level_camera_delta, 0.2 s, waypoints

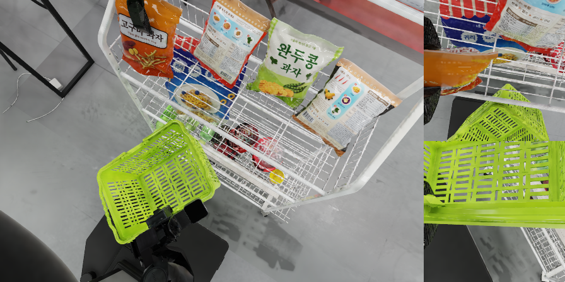R -124 881 20, 1 97 24, 52 20 -83, 7. L -139 549 448, 9 98 -20, -39 -15 -91, 40. Camera 749, 0 96 28, 100 0 0

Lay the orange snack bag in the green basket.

R500500500500500500493 L508496479505506494493
